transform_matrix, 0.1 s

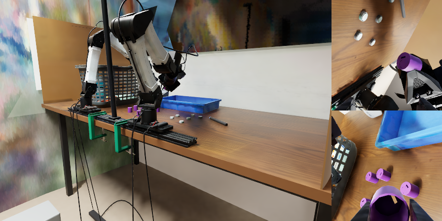R 287 -96 164, 61 69 -39, 28 -65 -71, 27. L 314 43 180, -7 -89 -45, 36 -44 82, 44. Camera -519 -792 242, 74 64 -20, 66 -75 0
right matrix: 0.738 0.280 0.614 0.287 -0.324 -0.650 0.687 -0.096 0.592 -0.706 -0.389 0.164; gripper: 0.027
left matrix: 0.930 0.360 -0.069 0.314 0.104 -0.440 -0.892 0.043 -0.352 0.823 -0.447 0.180; gripper: 0.044

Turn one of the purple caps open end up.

right matrix: 0.761 0.240 0.603 0.269 -0.197 -0.800 0.567 -0.105 0.618 -0.550 -0.562 0.124; gripper: 0.021
left matrix: 0.994 0.109 -0.025 0.300 0.045 -0.592 -0.804 0.053 -0.102 0.798 -0.594 0.172
